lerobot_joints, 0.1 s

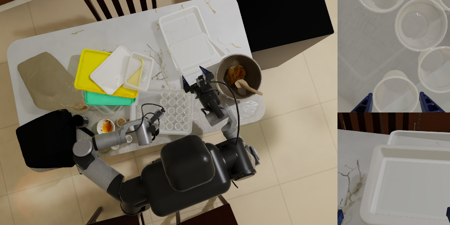R joints 11 -20 4 -134 -9 40 -80, 436 -235 162, 95 12 -29, 13 -99 2, 103. L joints -70 52 -80 -128 59 73 56, 254 69 47, 10 -18 -98, -89 -45 -1, 49. Camera 185 -8 1410, 8 -3 -100, -36 -93 0
{"right_j1.pos": 11.3, "right_j2.pos": -20.2, "right_j3.pos": 4.3, "right_j4.pos": -134.5, "right_j5.pos": -9.2, "right_j6.pos": 40.1, "right_j7.pos": -80.3, "right_grip.pos": 100, "left_j1.pos": -69.9, "left_j2.pos": 51.7, "left_j3.pos": -79.7, "left_j4.pos": -128.0, "left_j5.pos": 58.7, "left_j6.pos": 73.2, "left_j7.pos": 56.3, "left_grip.pos": 47}

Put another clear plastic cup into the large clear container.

{"right_j1.pos": 11.3, "right_j2.pos": -20.2, "right_j3.pos": 4.3, "right_j4.pos": -134.5, "right_j5.pos": -9.2, "right_j6.pos": 40.1, "right_j7.pos": -80.3, "right_grip.pos": 100, "left_j1.pos": -70.3, "left_j2.pos": 52.2, "left_j3.pos": -79.2, "left_j4.pos": -128.7, "left_j5.pos": 59.7, "left_j6.pos": 73.6, "left_j7.pos": 56.2, "left_grip.pos": 54}
